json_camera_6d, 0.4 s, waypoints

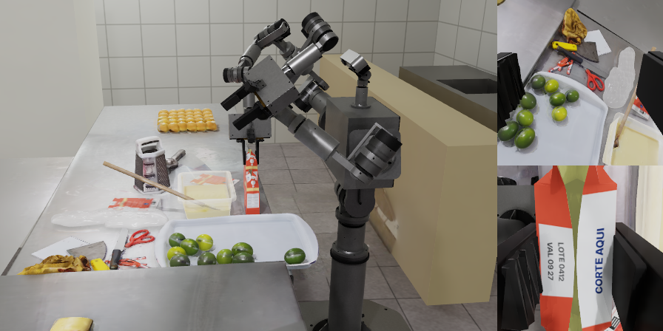R 8 -17 1886, 3 100 9, -99 4 -9, 33. L -38 -131 1389, -80 59 12, -39 -65 65, 72. Camera 774, 0 -94 -34
{"right": {"position": [0.008, -0.017, 1.886], "rotation": [0.096, 0.091, -0.991, -0.995, 0.040, -0.093], "gripper": 0.033}, "left": {"position": [-0.038, -0.131, 1.389], "rotation": [-0.461, -0.472, -0.752, -0.390, -0.653, 0.649], "gripper": 0.072}}

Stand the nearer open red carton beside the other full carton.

{"right": {"position": [0.003, 0.008, 1.881], "rotation": [0.103, 0.094, -0.990, -0.994, 0.047, -0.099], "gripper": 0.023}, "left": {"position": [-0.038, -0.133, 1.389], "rotation": [-0.462, -0.473, -0.751, -0.388, -0.653, 0.650], "gripper": 0.072}}
